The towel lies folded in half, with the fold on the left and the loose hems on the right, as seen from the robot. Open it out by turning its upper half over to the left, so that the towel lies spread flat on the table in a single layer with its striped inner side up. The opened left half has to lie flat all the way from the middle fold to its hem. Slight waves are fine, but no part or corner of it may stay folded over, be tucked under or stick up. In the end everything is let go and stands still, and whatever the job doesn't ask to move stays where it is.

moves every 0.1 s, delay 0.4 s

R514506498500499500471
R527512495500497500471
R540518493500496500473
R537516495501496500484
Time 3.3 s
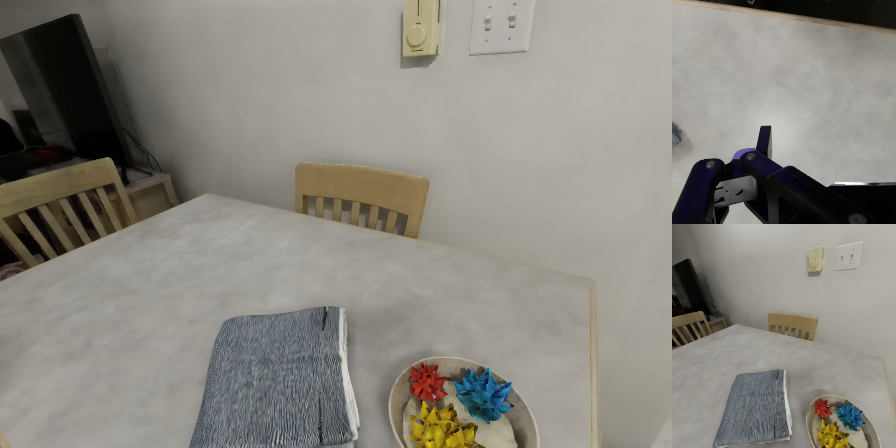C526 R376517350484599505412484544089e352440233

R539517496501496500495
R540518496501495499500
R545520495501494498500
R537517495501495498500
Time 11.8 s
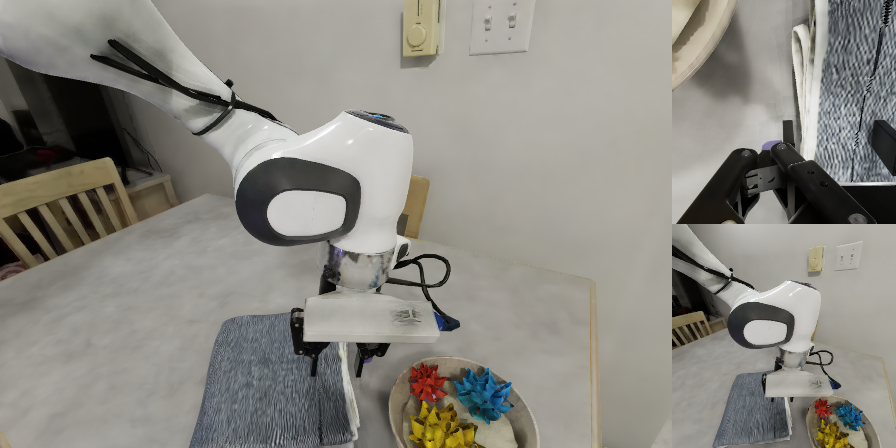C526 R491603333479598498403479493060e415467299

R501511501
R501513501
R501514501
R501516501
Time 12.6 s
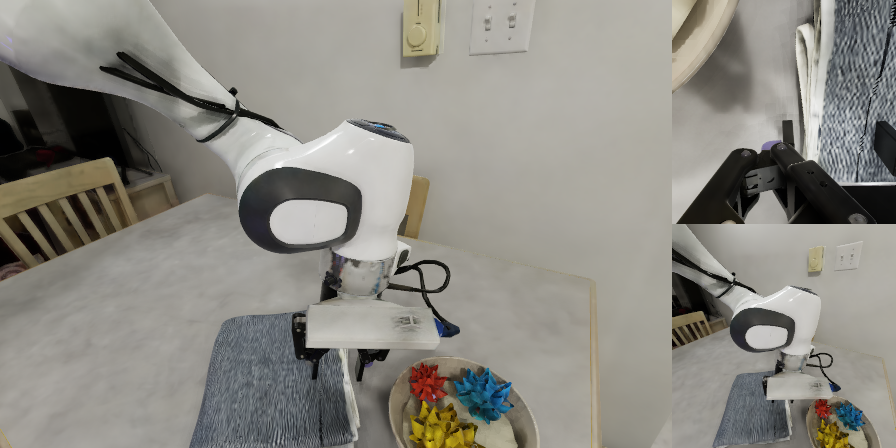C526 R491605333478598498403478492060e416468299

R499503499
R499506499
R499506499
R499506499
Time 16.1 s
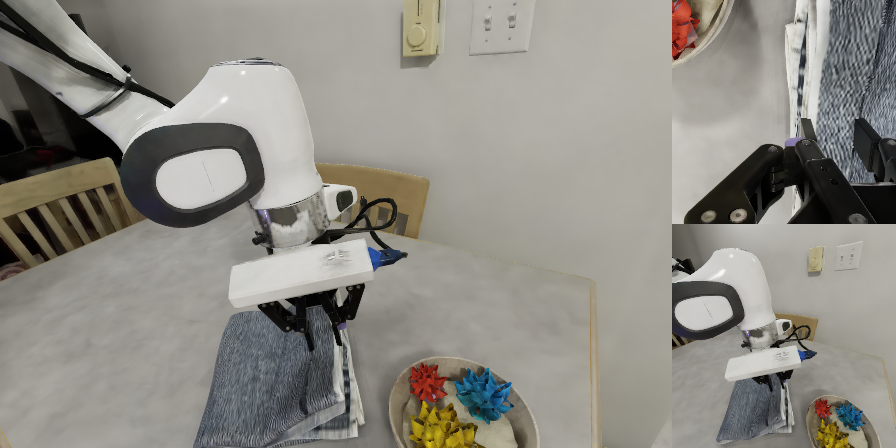C526 R487588335513599498401513494033e398451294

R467482493504505491490
R467481494503505489490
R473484495503505491490
R467480494502506487490
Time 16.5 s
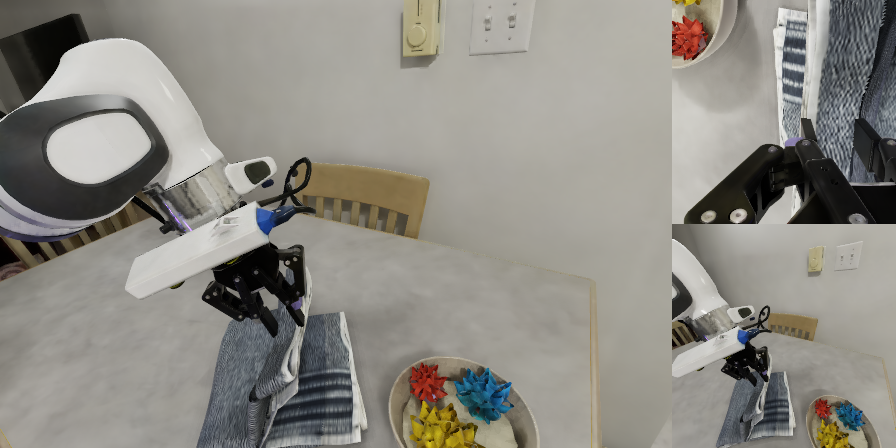C526 R476579333535594497406535497033e385442286

R477483493501506490490
R471480494501507486490
R467478495501507483490
R471480496501506484490
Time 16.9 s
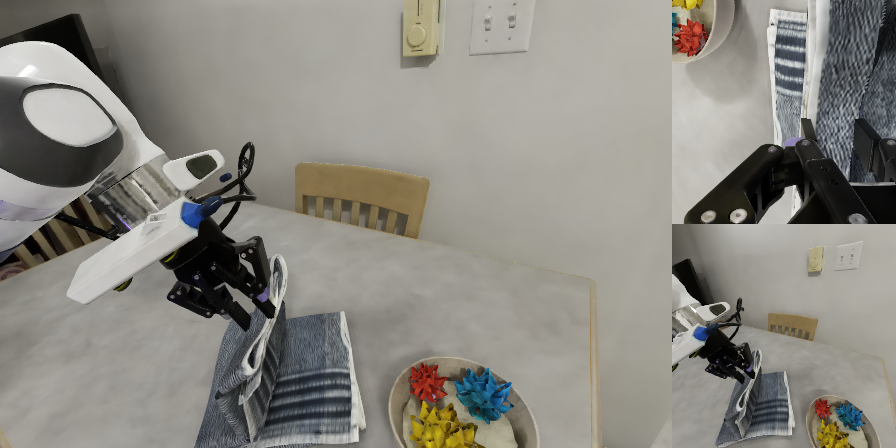C526 R468575334546589498411546499033e382439278

R466480498501506483490
R465481498501507481490
R470483498501506482490
R467489500500506481490
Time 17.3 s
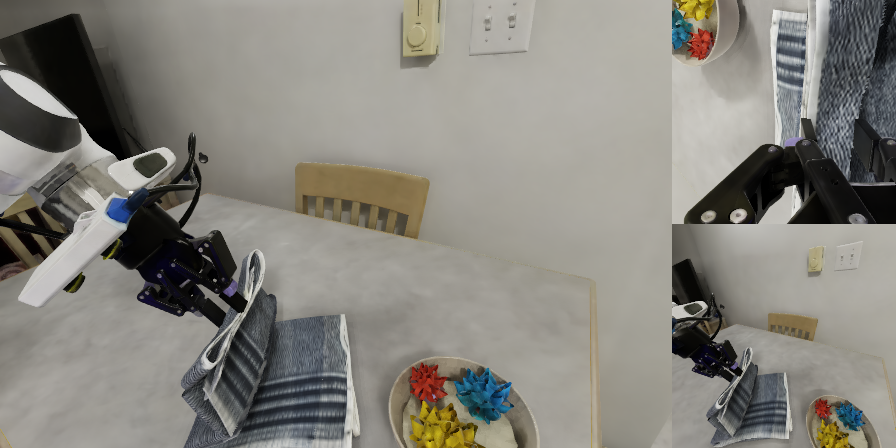C526 R459573334556582495418557502033e380437269

R467494502500506480490
R470496502500506481490
R469504504499506481490
R469509505498507480490
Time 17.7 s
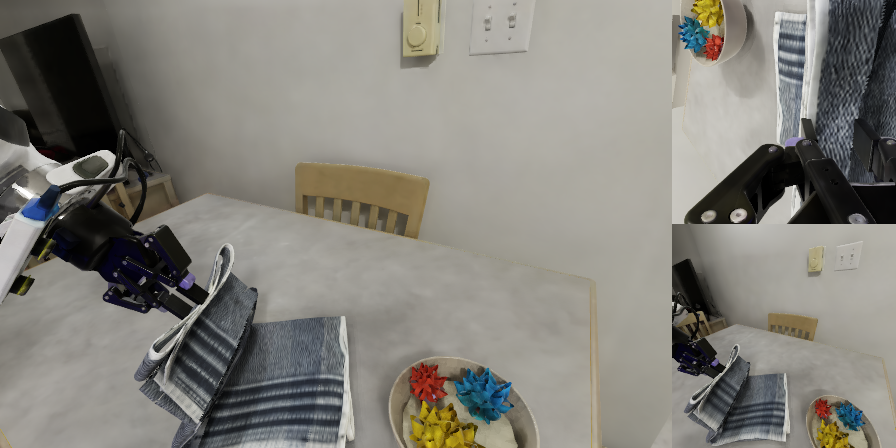C526 R446570336569572492428569506033e377436267

R470513506498507480490
R472518508498506480490
R474522510498504480490
R476524510498504481490
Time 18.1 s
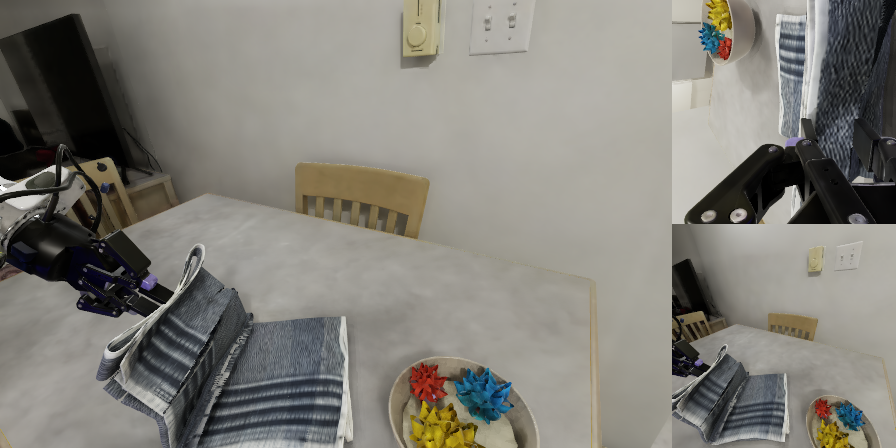C526 R435571337577562489438578507033e373437273

R477526510498503483490
R480524510499503485490
R484519510500502487490
R489512509501502488490
